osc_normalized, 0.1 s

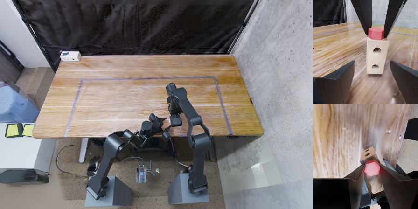R 379 -157 94, 1 1 -100, -100 -7 -1, 19. L 368 -134 43, 53 -83 -17, -84 -54 1, 54. Camera -82 -25 980, 53 -4 -85, -4 -100 2

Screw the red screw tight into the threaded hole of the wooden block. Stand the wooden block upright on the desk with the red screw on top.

[0.001, 0.000, -0.005, 0.000, 0.000, 0.000, 0.81, -0.011, 0.016, 0.007, 0.009, 0.011, 0.001, -0.27]
